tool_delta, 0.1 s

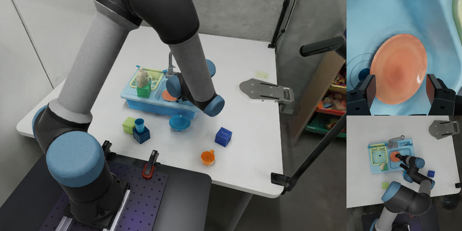R 13 701 864, -39 78 49, -48 -63 61, 52. Camera 792, 0 71 71, 100 0 0

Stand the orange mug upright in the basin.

R500500500500500500501
